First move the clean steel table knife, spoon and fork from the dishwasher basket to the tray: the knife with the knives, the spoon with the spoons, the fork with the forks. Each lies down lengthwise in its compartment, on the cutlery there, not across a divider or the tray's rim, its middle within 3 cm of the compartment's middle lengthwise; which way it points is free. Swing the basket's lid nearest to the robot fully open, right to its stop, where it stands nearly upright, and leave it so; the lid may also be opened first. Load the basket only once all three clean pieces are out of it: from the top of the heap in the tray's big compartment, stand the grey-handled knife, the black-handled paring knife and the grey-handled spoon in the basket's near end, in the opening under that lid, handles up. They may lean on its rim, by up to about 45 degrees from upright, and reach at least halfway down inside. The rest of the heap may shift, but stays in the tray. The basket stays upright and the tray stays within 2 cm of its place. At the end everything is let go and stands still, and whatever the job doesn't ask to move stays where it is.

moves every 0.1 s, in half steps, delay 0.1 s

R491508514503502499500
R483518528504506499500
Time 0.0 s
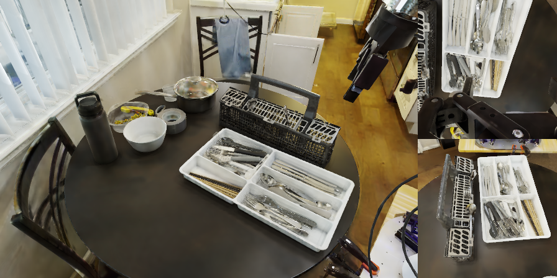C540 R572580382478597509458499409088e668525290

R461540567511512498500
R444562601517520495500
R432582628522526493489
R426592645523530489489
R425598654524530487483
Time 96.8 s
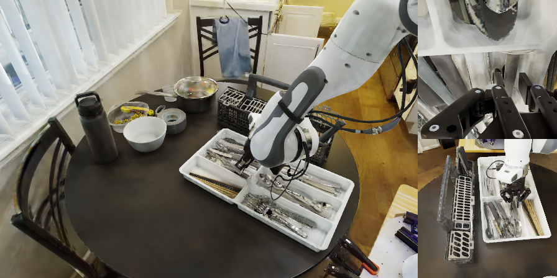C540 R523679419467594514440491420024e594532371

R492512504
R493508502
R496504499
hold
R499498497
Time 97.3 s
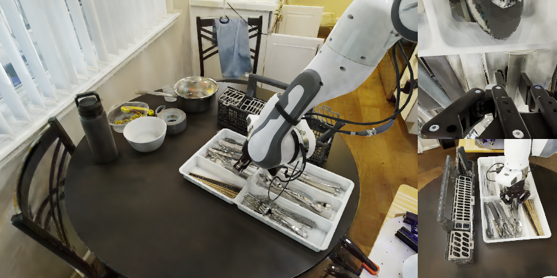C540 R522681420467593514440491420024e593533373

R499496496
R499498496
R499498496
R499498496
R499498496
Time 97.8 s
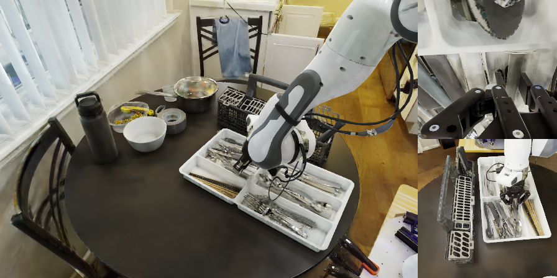C540 R522681420467593514441492420024e593533372

R499498496
R499498496
R499498496498502499476
R499498496498502499476
R501498496498502499479
R506498502500502500486
R507496505500502500486
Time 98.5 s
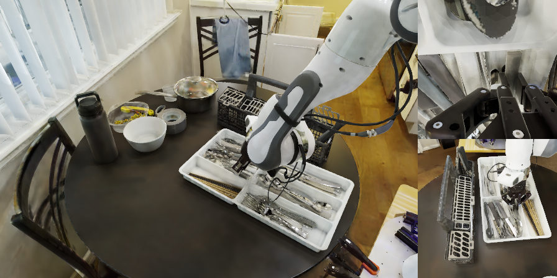C540 R521681419467593514441491420014e592533372

R507496505500502500486
R507496505
R507496505
R507496505
R507496505
R505494504
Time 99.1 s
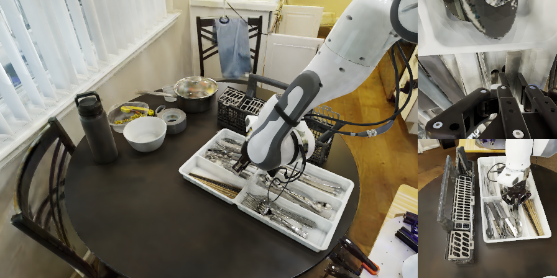C540 R521681419467594514440491420014e592533372

R503492503
R497486503
R492480504
R488470504
R487464502
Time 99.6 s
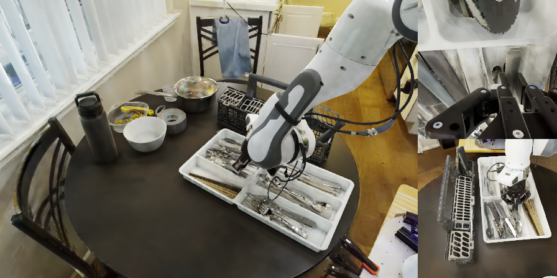C540 R521679420467593515440491420014e593532371

R487450500
R490438498
R494430494
R500424489
R503436486
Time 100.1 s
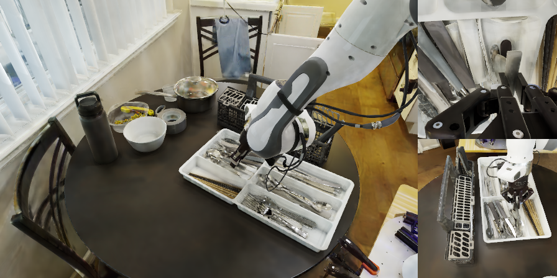C540 R519669422467593515440491420014e595527366

R505448485
R504470484
R501486485
R498496487
R495500490
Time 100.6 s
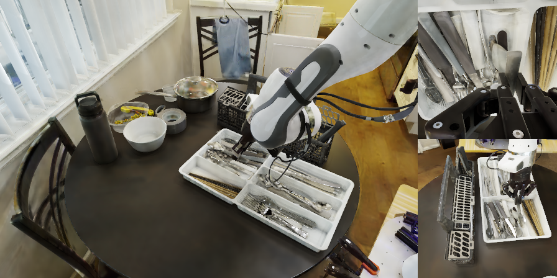C540 R521663421467593515440492420014e598522361

R495500492
R494498494
R493496495
R492496497
R494498500
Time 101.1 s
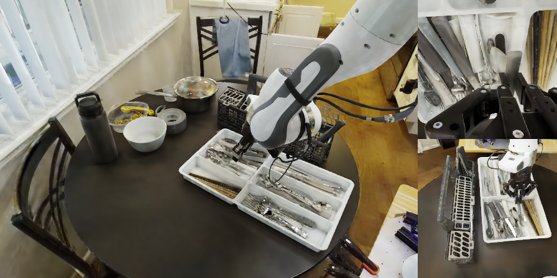C540 R521663420468594514440491420014e598522361

R496498501
hold
hold
hold
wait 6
R507486498500496494490
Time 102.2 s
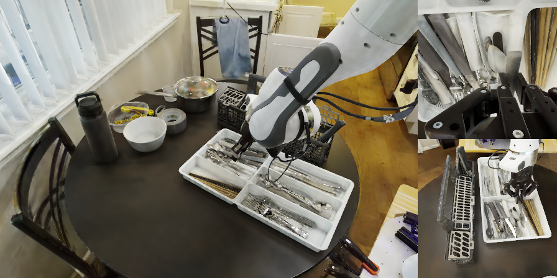C540 R520662420467593514440491420014e598521360

R512470496502494490490
R529432498504480472490
R544396497508468454490
R562374506513458436490
R576364515516454427490
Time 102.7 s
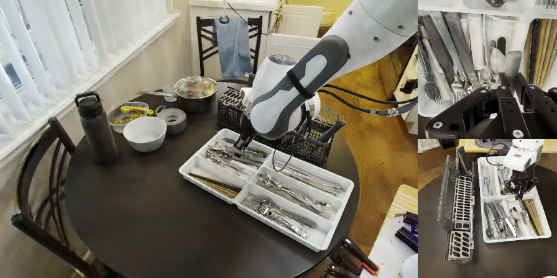C540 R524653419484598511454502411014e599517352

R590372528518452421490
R597386544519452418490
R602404559520450416490
R601414567520446416490
R604424572518444415490
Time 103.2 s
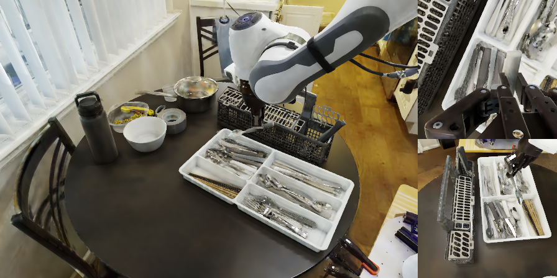C540 R540632423526595520490523403014e603512342

R604428576518442415490
R608436578518442415490
R608442578517440417490
R614454573517440417490
R619464565516440416490
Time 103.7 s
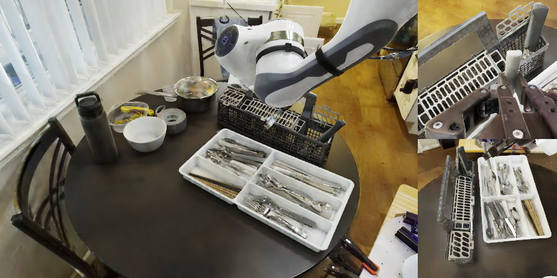C540 R561618435560568543538523411014e602512341

R625480548514446426490
R631492533512452438490
R609500516508466460490
R589504502506476479490
R549500499503484492490
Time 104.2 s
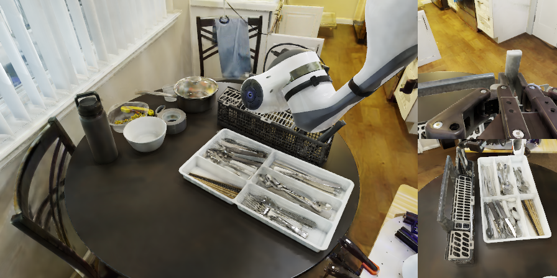C540 R586616443569536563567503426014e605511340

R521498501504488501490
R502498505503488503490
R495500507502488505490
R495502509502490505490
R495504509502490505490
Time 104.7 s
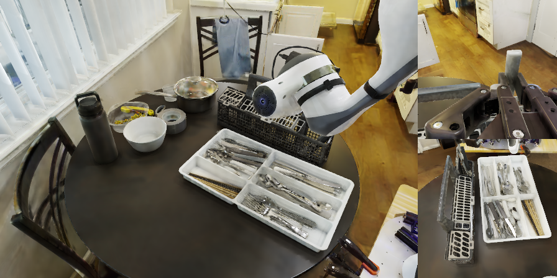C540 R589615442568534565568502427014e608510339

R495506507502492505490
R499504504502494505490
R499504502
hold
hold
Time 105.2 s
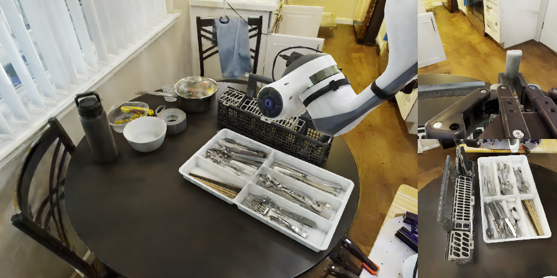C540 R589615443564535568571504430014e609509338

hold
hold
hold
R499508502
R499518502
R499542502
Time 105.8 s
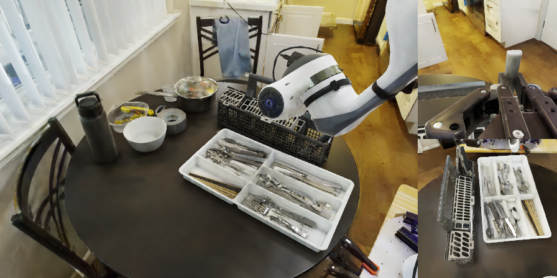C540 R589616443564535568571505430014e608510339

R499564502
R501590503503502499490
R503606503504502501490
R504616506507502505490
R506618506508502507490
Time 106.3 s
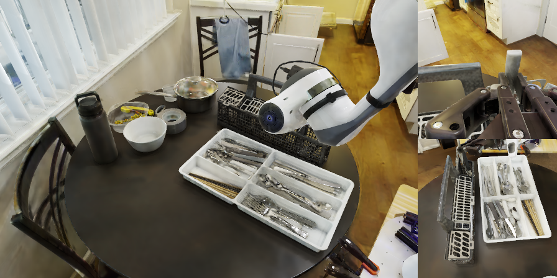C540 R589629441563536569571508431014e603513343

R506608506508502507490
R504598508508502507490
R498578510507502505490
R495562513
R493544514
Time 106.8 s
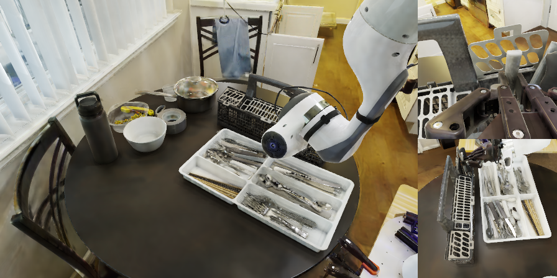C540 R591645440561536570571514431014e594518350

R493532514
R493522514
R493514512
R493510512501500498514
R494508511501500498514
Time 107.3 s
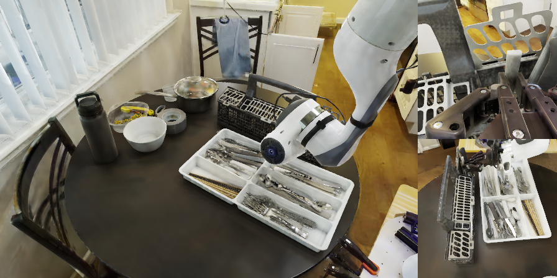C540 R591648441562536570570515431014e592521353

R496508511501500498514
R496508511501502498506
R497508509
R498508506
R499506502
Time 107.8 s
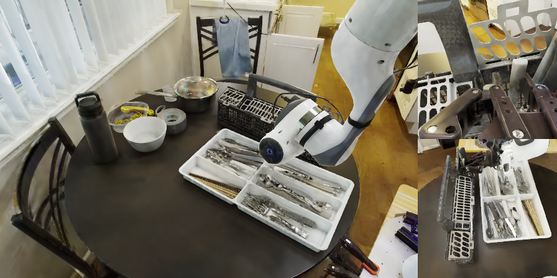C540 R590649442562536570571515431028e591521353

hold
hold
R503494497
R503494497
R503494497
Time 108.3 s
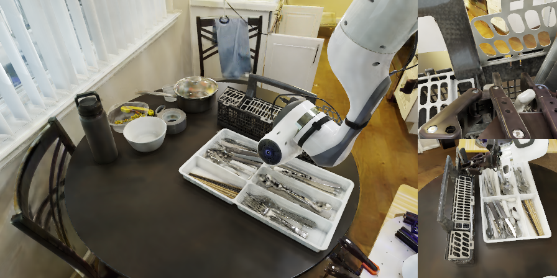C540 R590650443562535570571514431028e590522354

R503494497
R503494497
R503494497
R501494496
R501496496
R501496496
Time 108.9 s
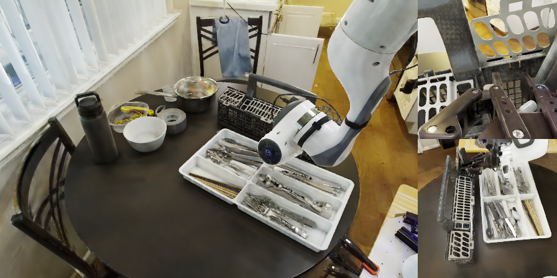C540 R591650443562535570570514430028e590522354

R499496497
R499496497
hold
hold
hold
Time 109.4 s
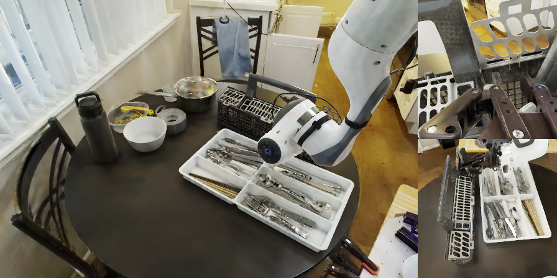C540 R590649443562535570570515430028e590522354

hold
R501500496
hold
hold
hold
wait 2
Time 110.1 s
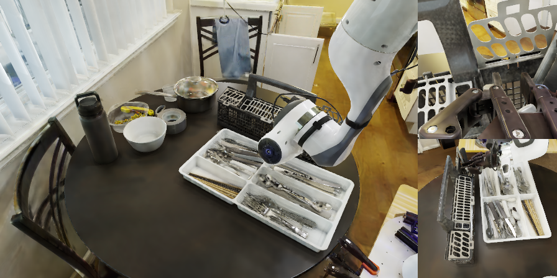C540 R591649442563535570570515430028e590522354

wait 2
R493498495
R489494490
R475484474
R465476462
R445468452492510504500
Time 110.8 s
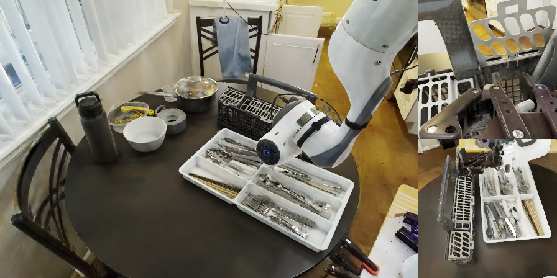C540 R589648440562535570570515430028e590521353

R429464451486518508500
R399462457475538516520
R376462467468554523520
R360468477463564527540
R352476485460566528537
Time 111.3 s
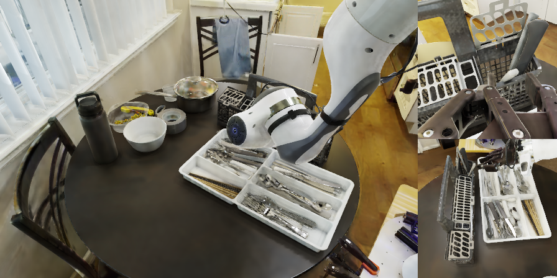C540 R571640427572551546548511413049e590520349

R378496496465554521539
R404512507471542515530
R444526518483526506521
R469530521489516500512
R484528520494508498500
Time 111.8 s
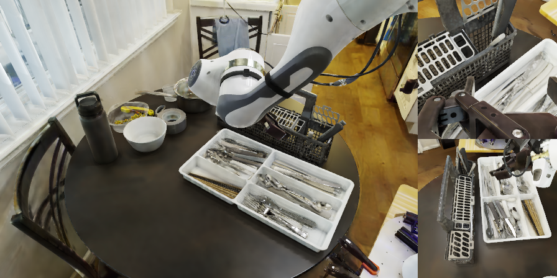C540 R556636424574564519524500403088e585524352

R489522517
R491518518
R494514517
R495512515
R498510512
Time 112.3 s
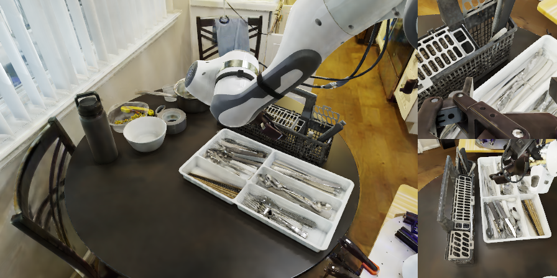C540 R555638425575564517523499403088e583527355

R498506506
hold
hold
R499496497
R501496498
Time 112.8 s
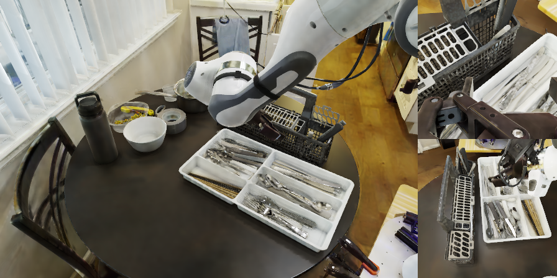C540 R554639427575564516522498403088e582529356

R503496499
R503498499
R503498499
R503498499
R503498499
R503498499
R503498499
R503498499
R503498499
R503498499
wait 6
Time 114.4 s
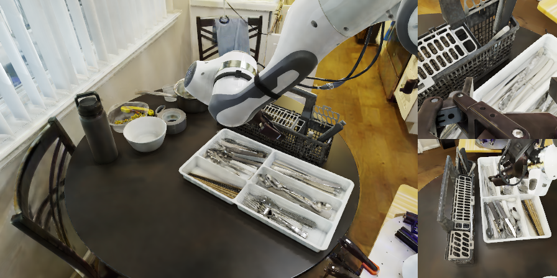C540 R554639426575564516522498403088e582528356

done
